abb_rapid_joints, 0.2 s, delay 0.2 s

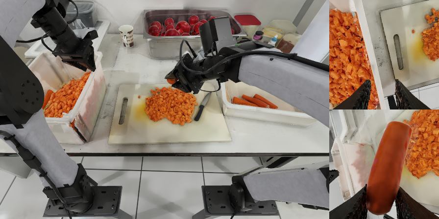R joints 21 76 59 -30 -27 59, 314 -30 202, 42 63 -65, -27 -60 -76, 34. L joints 7 104 107 -84 10 18, 362 245 213, 16 -16 -97, -23 -97 12, 33. Camera -82 -2 562, 61 -1 -79, -1 -100 1
T_ROB_R: MoveAbsJ [20.6,76.2,59.4,-29.6,-27.0,58.6], vmax, fine, tool0;
T_ROB_R: g_MoveTo 33.7;
T_ROB_L: MoveAbsJ [6.7,104.2,107.1,-84.4,10.4,18.2], vmax, fine, tool0;
T_ROB_L: g_MoveTo 33.2;

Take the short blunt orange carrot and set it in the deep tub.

T_ROB_R: g_MoveTo 0.0;
T_ROB_L: MoveAbsJ [1.0,105.5,111.2,-87.9,18.5,12.0], vmax, fine, tool0;
T_ROB_L: g_MoveTo 34.7;
